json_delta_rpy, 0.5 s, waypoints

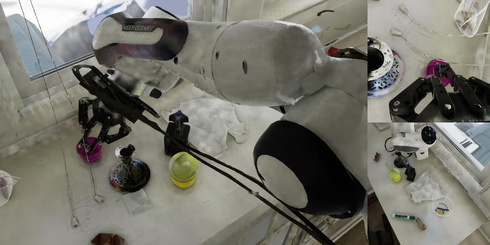R 601 337 46, -11 64 -76, 72 58 39, 24. Camera -6 360 744, 62 -26 -74, -39 -92 0

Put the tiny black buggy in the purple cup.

{"arm": {"position": {"x": 3.7, "y": 3.2, "z": 4.9}, "rotation": {"roll": 0.0, "pitch": -0.2, "yaw": -0.2}, "grip": 0.42}}
